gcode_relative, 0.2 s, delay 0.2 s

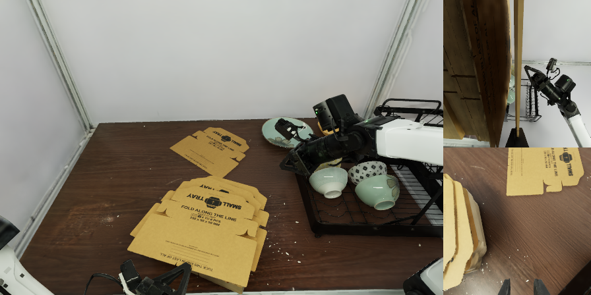R 324 -177 160, 41 55 -73, 75 -65 -8, 23. L 55 67 136, 86 -51 -6, 5 -2 100, 1. Camera -191 -15 654, 76 1 -65, 0 -100 -2

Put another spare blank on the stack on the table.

T1 G91 G1 X0.0 Y0.0 Z0.0 A0.0 B0.0 C0.0 S23.0
T2 G91 G1 X24.2 Y-8.7 Z18.7 A-0.3 B0.3 C-3.5 S0.0
